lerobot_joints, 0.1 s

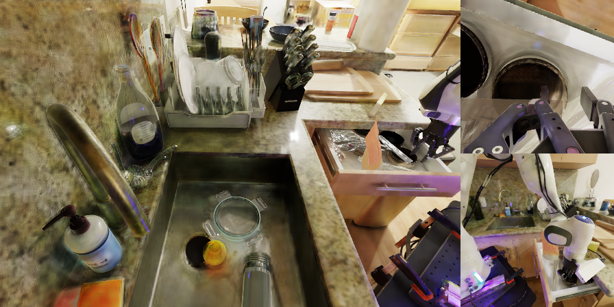R joints -17 29 -24 -135 32 156 -143, 344 -353 79, -1 2 -100, -96 29 2, 42. Camera 277 616 650, 58 -45 -68, -59 -81 3
{"j1.pos": -17.4, "j2.pos": 28.8, "j3.pos": -24.1, "j4.pos": -134.5, "j5.pos": 32.0, "j6.pos": 156.2, "j7.pos": -143.0, "grip.pos": 47}

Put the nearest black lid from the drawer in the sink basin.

{"j1.pos": -20.3, "j2.pos": 32.7, "j3.pos": -20.0, "j4.pos": -133.6, "j5.pos": 35.9, "j6.pos": 160.9, "j7.pos": -146.1, "grip.pos": 47}
